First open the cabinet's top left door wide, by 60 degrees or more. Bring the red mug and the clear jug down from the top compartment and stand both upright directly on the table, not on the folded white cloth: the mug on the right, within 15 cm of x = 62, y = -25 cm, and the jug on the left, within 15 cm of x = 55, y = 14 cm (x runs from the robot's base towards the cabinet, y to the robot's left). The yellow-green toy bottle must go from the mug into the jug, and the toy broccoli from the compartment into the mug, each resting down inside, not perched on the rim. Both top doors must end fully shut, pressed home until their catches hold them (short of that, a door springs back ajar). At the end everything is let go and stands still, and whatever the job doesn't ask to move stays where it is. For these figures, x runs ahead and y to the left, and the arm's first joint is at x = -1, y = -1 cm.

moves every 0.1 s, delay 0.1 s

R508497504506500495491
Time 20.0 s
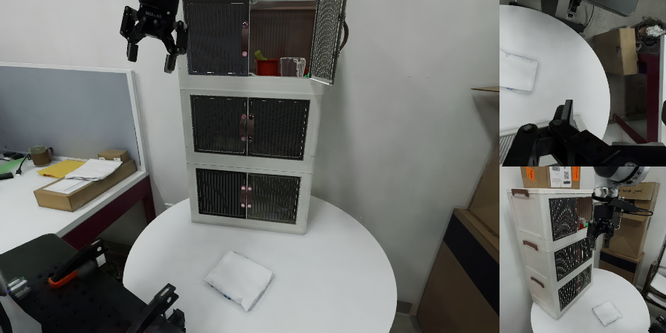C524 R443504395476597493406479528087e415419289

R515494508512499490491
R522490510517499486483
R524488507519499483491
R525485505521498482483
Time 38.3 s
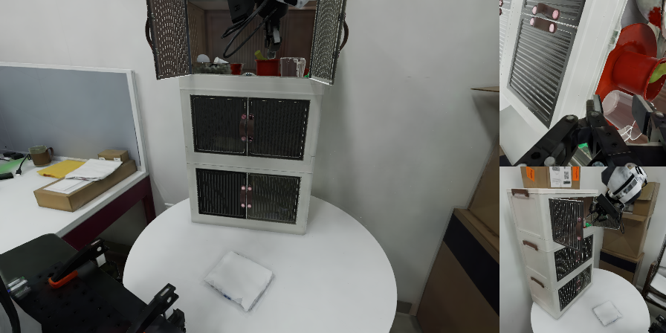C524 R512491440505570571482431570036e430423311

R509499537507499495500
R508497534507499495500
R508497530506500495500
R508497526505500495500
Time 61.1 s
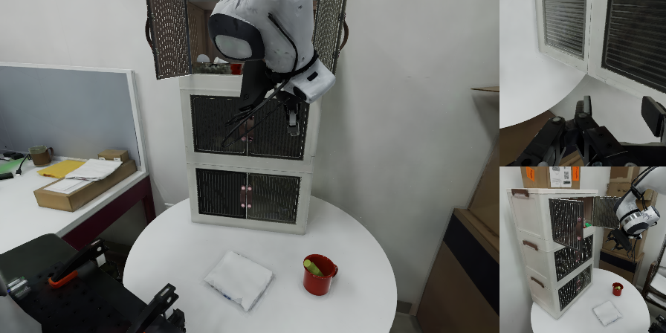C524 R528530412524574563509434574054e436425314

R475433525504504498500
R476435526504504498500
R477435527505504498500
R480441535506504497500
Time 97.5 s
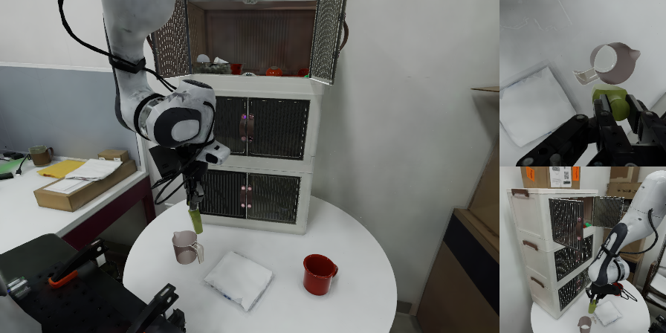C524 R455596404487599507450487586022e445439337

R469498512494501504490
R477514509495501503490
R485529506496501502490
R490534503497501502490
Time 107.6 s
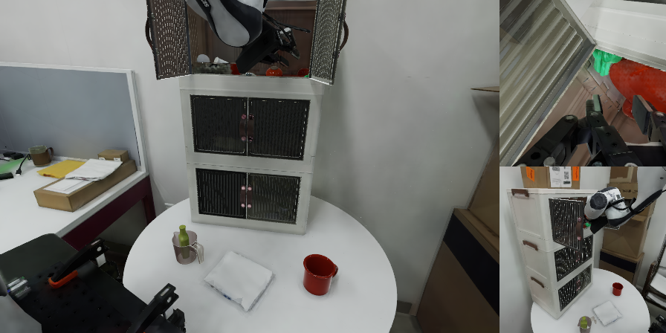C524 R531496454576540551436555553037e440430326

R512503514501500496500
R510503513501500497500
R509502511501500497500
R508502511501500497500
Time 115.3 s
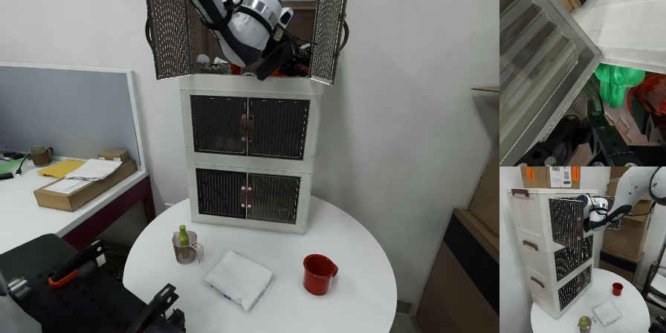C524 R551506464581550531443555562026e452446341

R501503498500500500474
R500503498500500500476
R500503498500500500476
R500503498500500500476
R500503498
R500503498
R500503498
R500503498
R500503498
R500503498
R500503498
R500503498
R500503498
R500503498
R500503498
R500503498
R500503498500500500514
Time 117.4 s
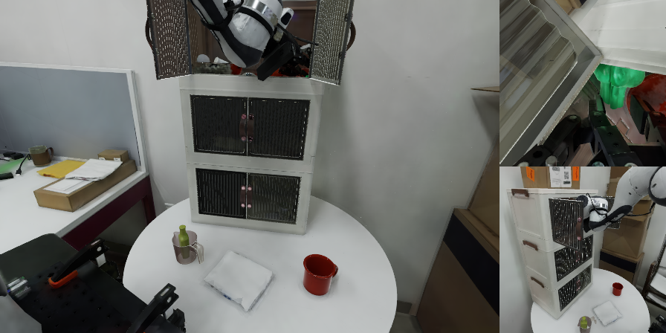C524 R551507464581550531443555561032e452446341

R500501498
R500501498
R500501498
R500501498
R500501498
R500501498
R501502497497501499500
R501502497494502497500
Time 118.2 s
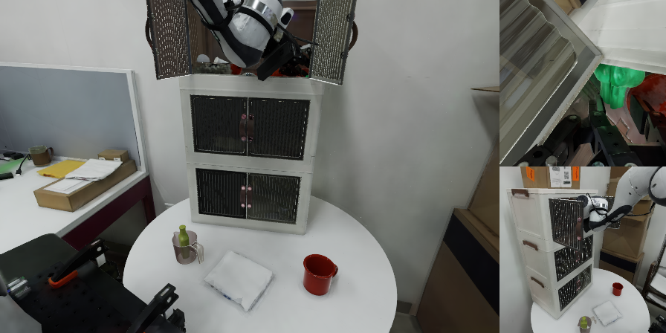C524 R551507464581550531443555561032e452446342

R501502497494502497500
R501502497496502498500
R499501498498502499500
R499501498
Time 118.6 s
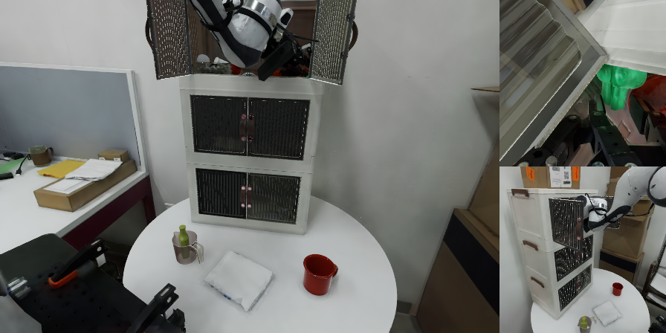C524 R551507463582550528444558560032e452447342

R499501498
R498501498
R498501498
R498501498
R498501498499501499468
R498501498499501499468
R498501498499501499470
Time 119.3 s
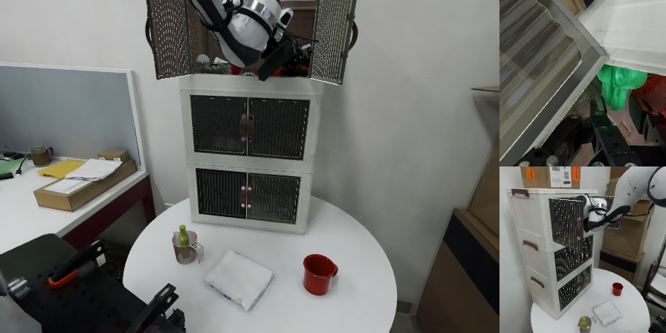C524 R551507463582550528445558560026e452447342

R498502499499501499474
R498501499499501499474
R498501499499501499474
R498501499
R498501499
R498501499
R498501499
R498501499
R498501499
R498501499
R498501499
R498501499
R498501499
R498501499
R498501499
R496494501499501495490
R494486503500500490490
R492481505500496484490
R490476506500491480490
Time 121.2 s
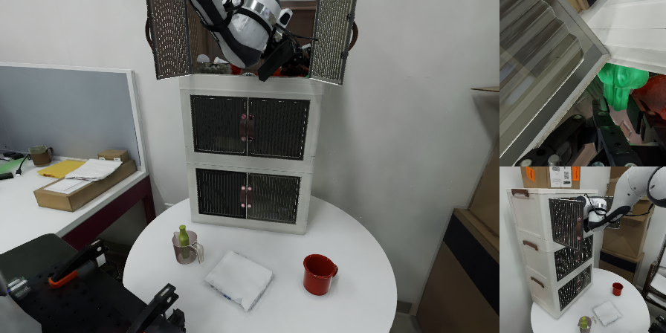C524 R551506464584547528446561559026e451447343

R487475506501487478490
R485472504502483479490
R479469503507480482490
R473465501511478486490
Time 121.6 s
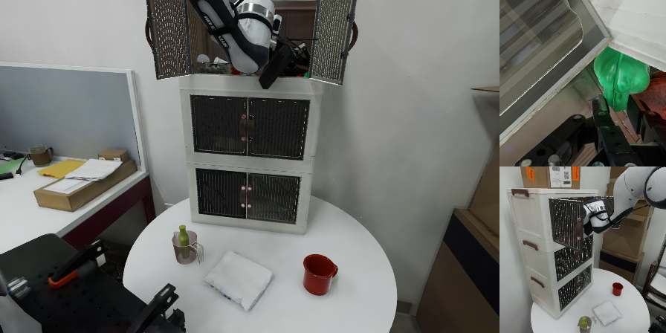C524 R550503467588529538454572552026e449446344

R465462499515478491490
R458462497517478496490
R453466485513481501490
R451469473508484504490
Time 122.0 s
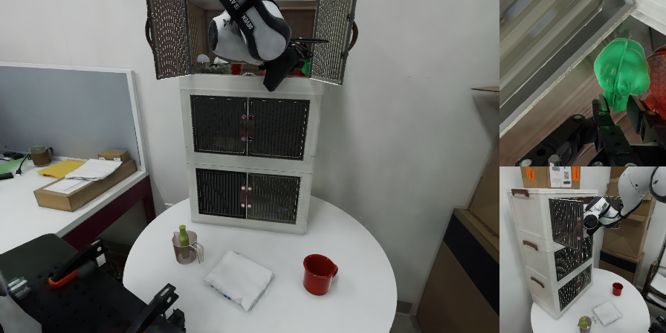C524 R545495469581512557453571553025e447442340

R455474468504488506490
R458476459499492507490
R460478452495494508490
R461480449493496508490
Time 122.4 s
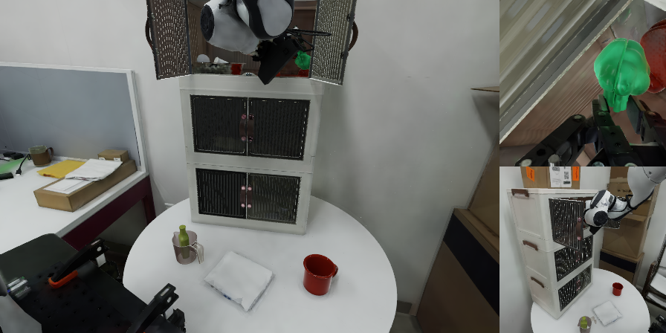C524 R537488462575513565444567550025e442434331

R462481445491497507490
R463482443490498507490
R464484443490499507490
R466491441491501508490
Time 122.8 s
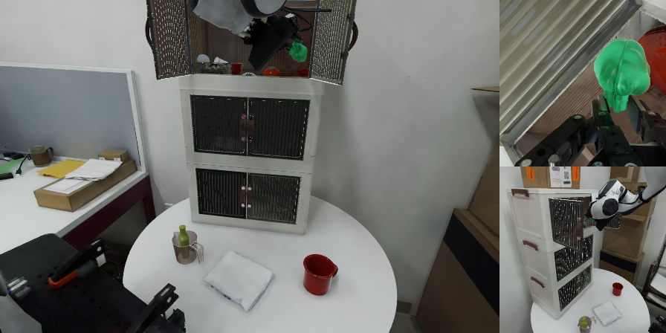C524 R531483450573524564440567543025e437427321

R468498440492503509490
R469504442494504509490
R476519451499506509490
R483531460503509508490
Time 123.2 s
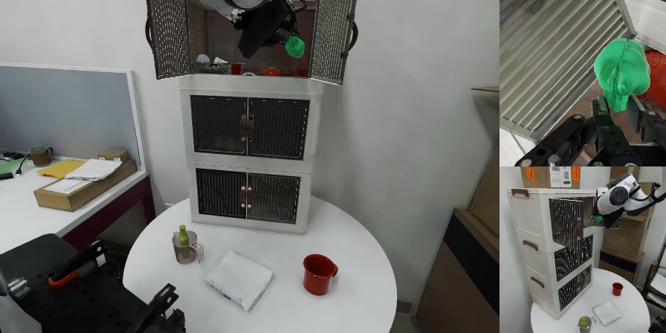C524 R528483439574532559438566542025e433423313

R490540468506512507490
R491532477506510505490
R492532484508509505490
R494533489510510504490
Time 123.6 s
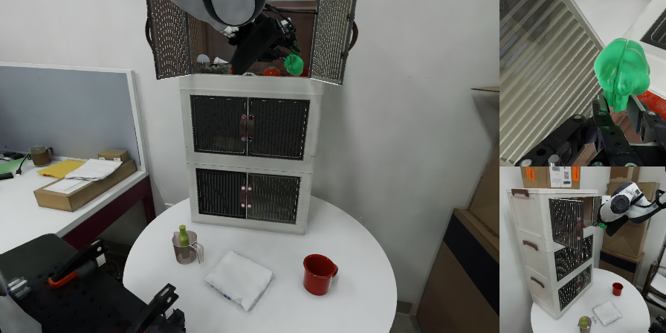C524 R529495430579536550440561552025e432423311

R497538491511511503490
R495531494509508502490
R495532495509508502490
R497533495510509502490
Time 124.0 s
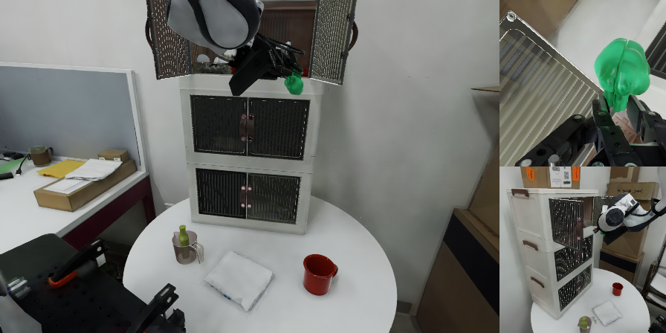C524 R531507427583535543445555563025e434424315

R499537493511511503490
R496529495510508502490
R497531494510509502490
R498532493510510502490
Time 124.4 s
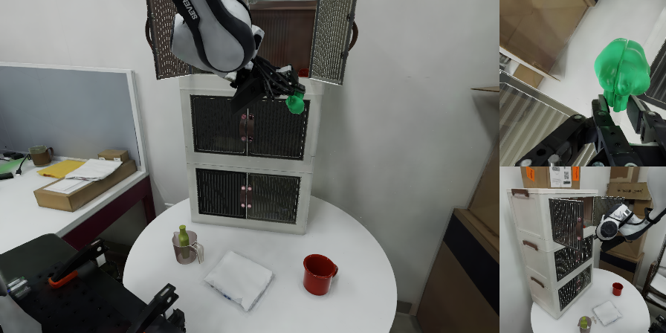C524 R534517425587534536451549572025e436427320

R500536491511512503490
R497529492509509503490
R498530492509510503490
R500530491510511502490
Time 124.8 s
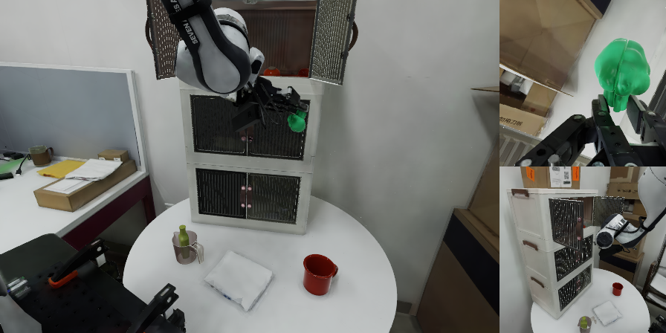C524 R537530422590534527460543581025e440431327

R502534490511513502490
R499527495509510502490
R501528495509510502490
R503529494510511502490
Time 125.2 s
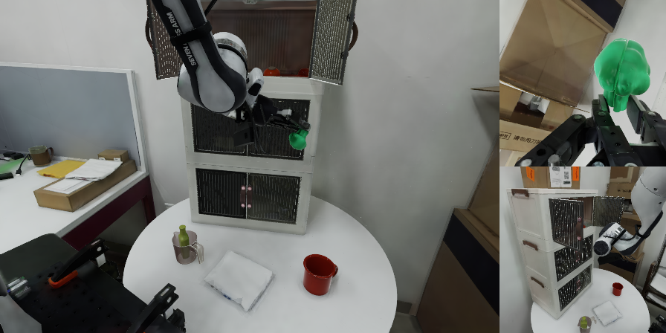C524 R539540417592535518468537587025e442434332

R505532492510512502490
R503525495509510501490
R504527494509510501490
R505528492509511502490
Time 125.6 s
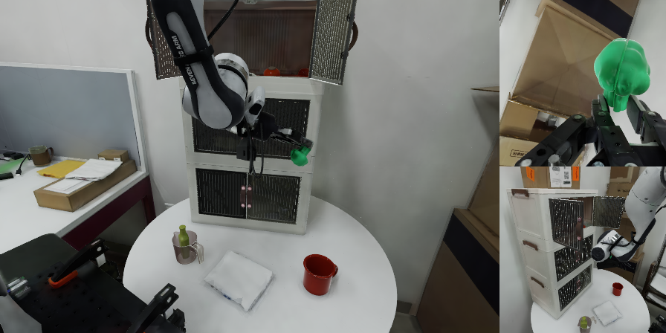C524 R541551413593537509479532592025e446439337

R507532489509513502490
R505524493508510501490
R507526492508511501490
R507528490509512501490
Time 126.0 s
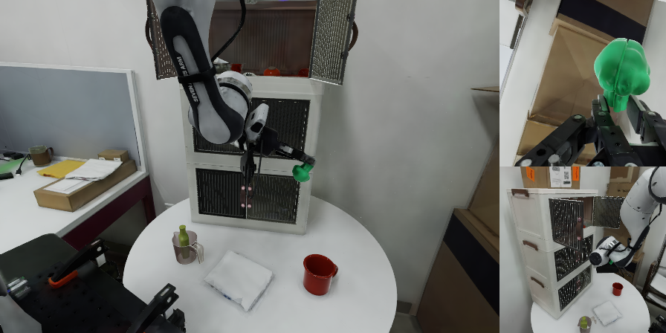C524 R544562408592539498491526596025e449445342

R509531487509513502490
R507524492508510501490
R507525492508511501490
R508526490508512501490
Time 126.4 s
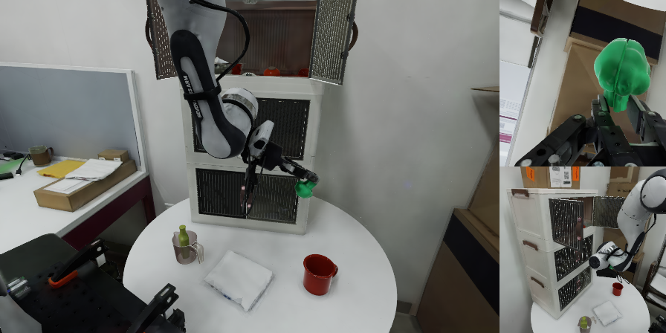C524 R547572402590542489501522598025e453451346

R509530488509513501490
R507523493508510500490
R508525492508511500490
R508527491508512500490
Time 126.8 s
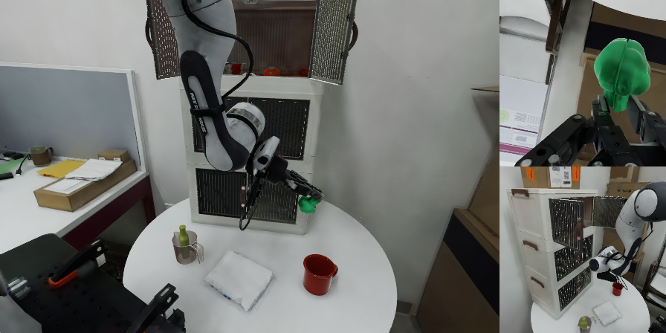C524 R550582397587545480513517598025e457457348

R509530489508514500490
R508523493507511500490
R509525493507511500490
R510527492508512500490
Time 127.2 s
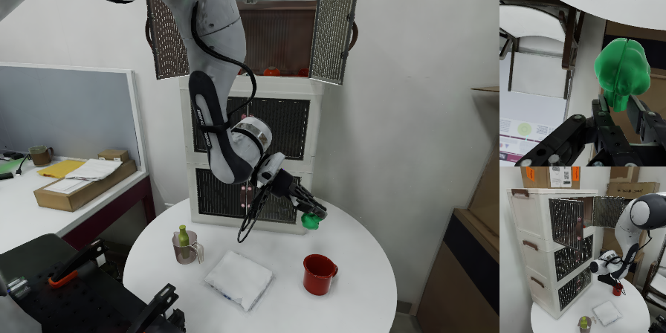C524 R552594390582548470526514595025e462466350

R510529491508513500490
R509523494507511499490
R508520496507510499490
R508516498506508499490
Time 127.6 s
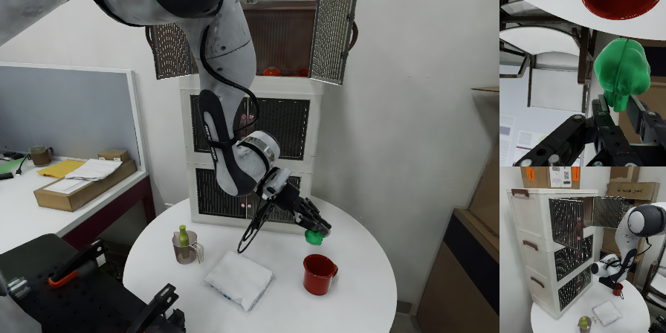C524 R555604385577552463538510592025e465473351

R507512500506508499490
R506509501506507498490
R505506503505505498490
R504503504505504498490
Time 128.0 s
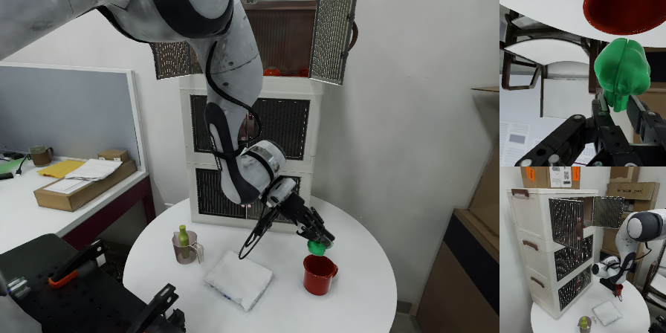C524 R557610382573554458544508589025e468478351

R503502505504504498490
R503500506504504498490
R503500506504503498490
R503499505504503498490
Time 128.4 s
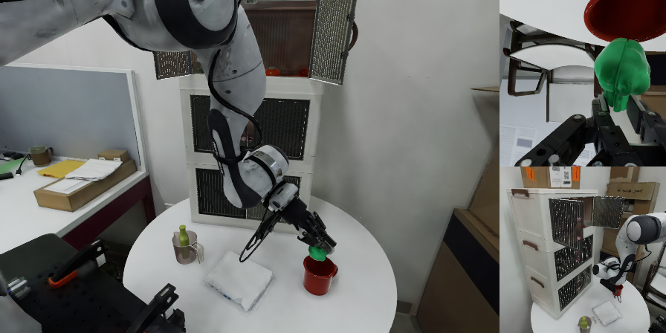C524 R557613380572555457547508588025e469481351

R503497506504502498490
R502495507504502498490
R501493509503501498490
R501492509503501497490
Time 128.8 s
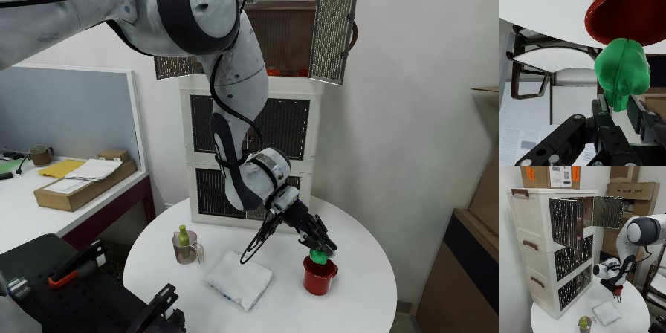C524 R558614379571555456549507587025e470482351

R500491510503500497490
R500491509503500497490
R500491508502500498490
R500492505
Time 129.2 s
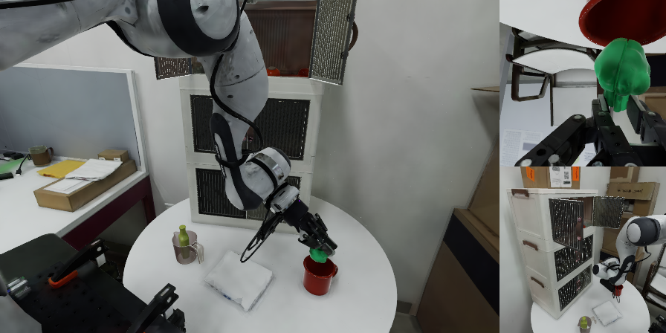C524 R558614381571556456550505586025e470482351

R500493503
R499494500
R499495499
R499496499
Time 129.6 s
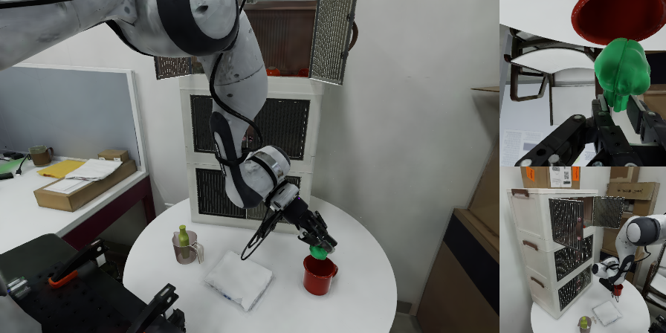C524 R558613382571555457550504586025e470482351

R499497498
R499498497
R498499497
R499499497
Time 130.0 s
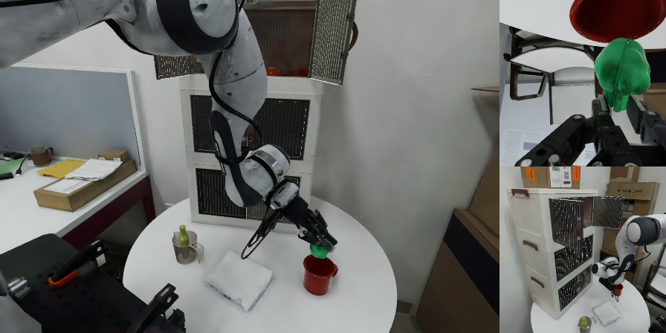C524 R558612382571555456550504586025e470482351

R499499498
hold
hold
hold
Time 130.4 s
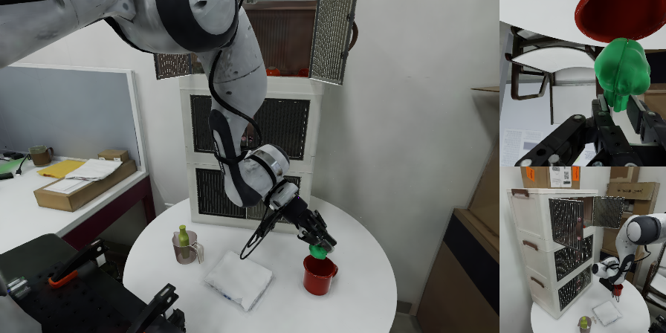C524 R558612382571555456550504586025e469481351

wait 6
R502513499
R504524498
R505535497
R506542499
R506544504
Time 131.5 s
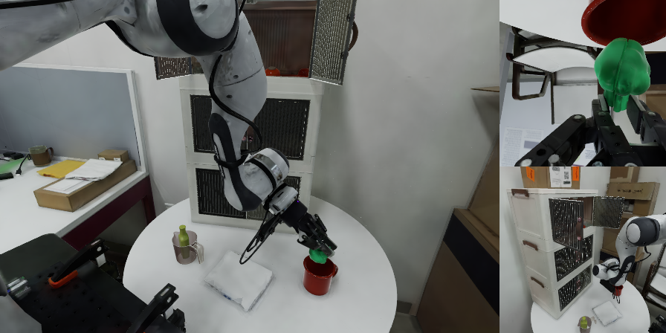C524 R557617379571554456550505586025e470484352

R506542508
R507531510
R506528510
R506525510
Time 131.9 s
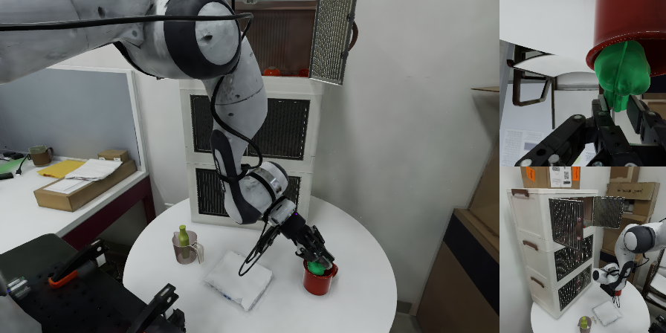C524 R557624379571554455550505586025e470490352

R506524509
R506521508
R505520508
R505520508
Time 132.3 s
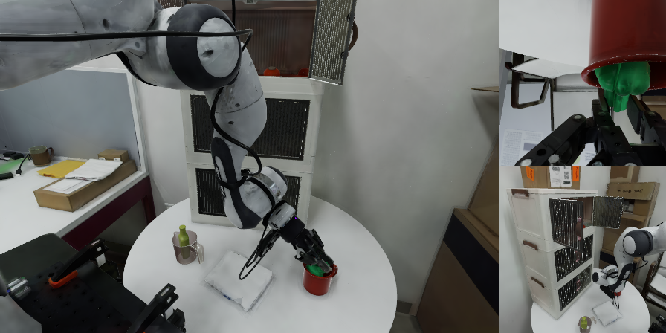C524 R557628379571554456550505586025e470495353

R504521508
R504521507
R503522507
R504519506
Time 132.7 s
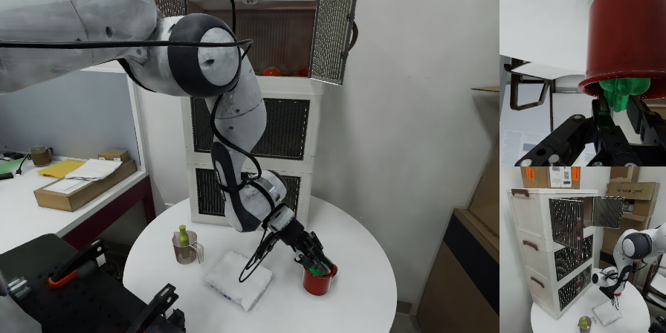C524 R557631380572554456550505587025e470497353

R504516506
R504513506
R504512506
R504511505
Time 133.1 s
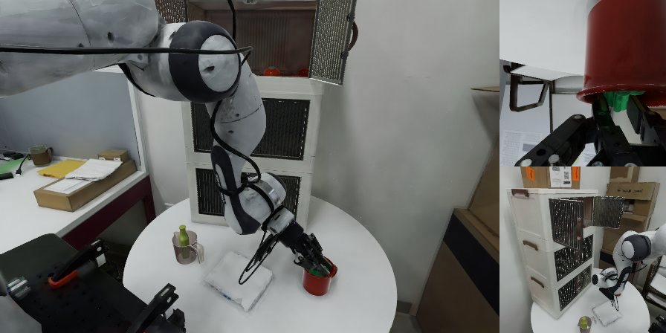C524 R557632380572554456550505587025e470499353

R504510504
R503508503
R501505501
R500502500
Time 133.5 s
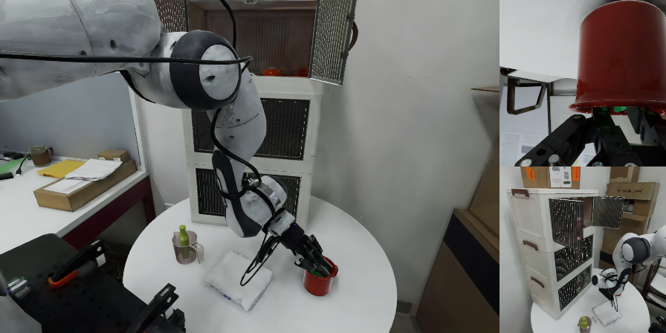C524 R558635381572554457549503587025e470501353

hold
R498500499
R498500499
R498500499
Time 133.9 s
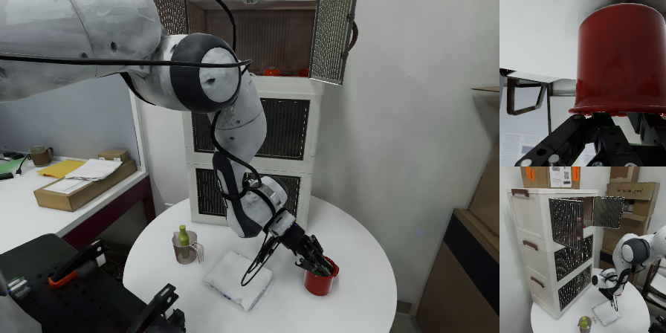C524 R559635382572554457550503587025e470502353

R498500499
hold
hold
hold
hold
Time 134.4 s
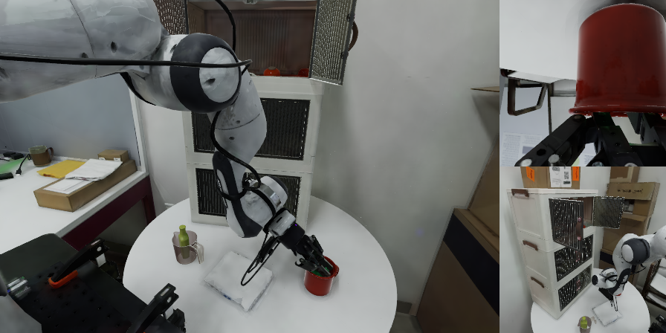C524 R558635381572555457550504587025e470502353

hold
hold
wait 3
R499500499500500500514
R499500499500500500510
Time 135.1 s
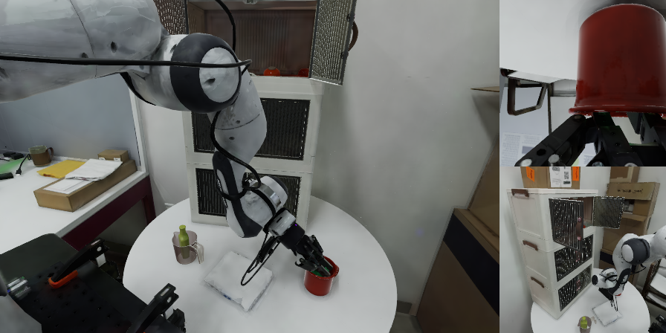C524 R558635381572555457550504587025e470502353

R499500499500500500510
hold
R501498499
R501498499
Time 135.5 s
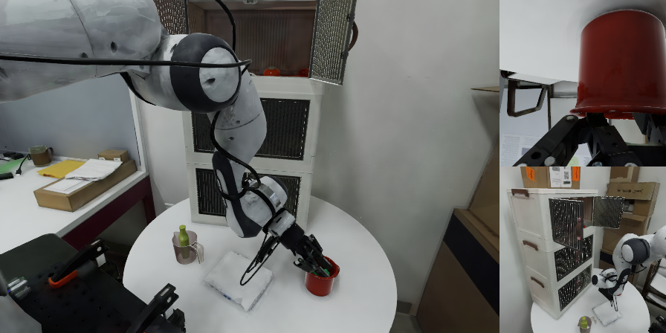C524 R558635382571555457550504587036e470502353

R501498499
R501498499
R501498499
R501498499
R501498499
R494485503
R486472507
R478453512
R472437517
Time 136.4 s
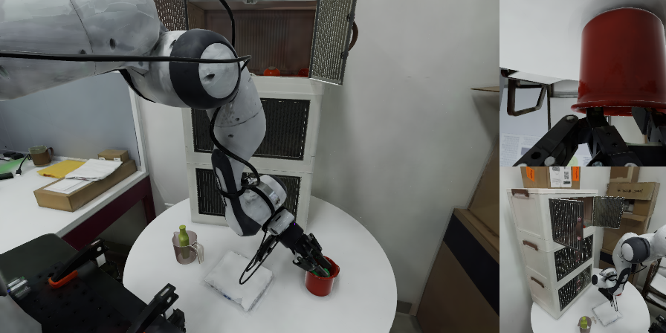C524 R556632383572555457549504587036e469497354

R472424512500500500500
R475416505499500501500
R486414491498498504500
R495414479497497506500
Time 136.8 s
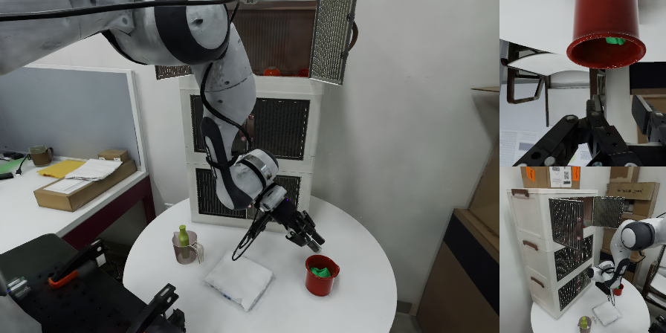C524 R552614388573555458548504588036e466483354

R502416472496496508493
R506418468496495509493
R507421469497494510491
R507422471498493510500
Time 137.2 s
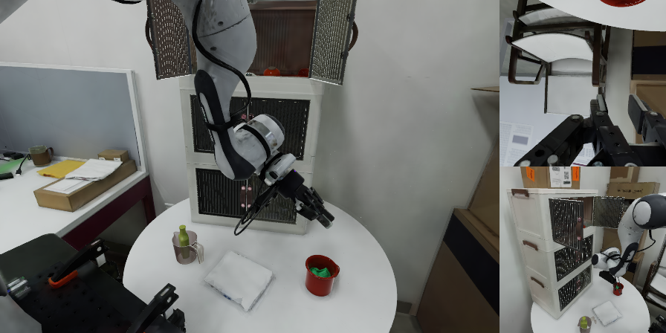C524 R554590382571556458544511589028e463462346

R506423473498493510495
R506423474498493510500
R506423475498493510495
R507423476498492509500
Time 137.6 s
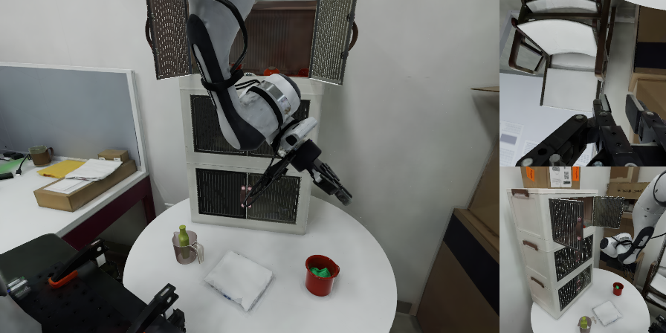C524 R559565373568561460537519591023e458444333

R508423477498492509494
R508423477498492509500
R509424477498492509494
R510424478498492508500
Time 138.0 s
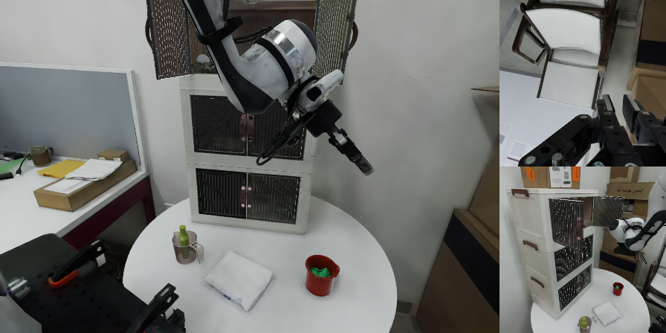C524 R563546366566565462530524592017e452434322

R511424478498492508494
R511425478498492508500
R512425479498492508495
R513424479498492508500
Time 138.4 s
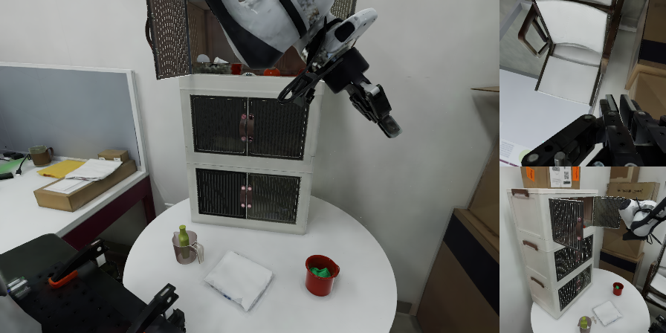C524 R567521358562570465520530593011e443426311

R515422484499491508495
R516420487500490509500
R516421497503487511495
R515423505506485512500
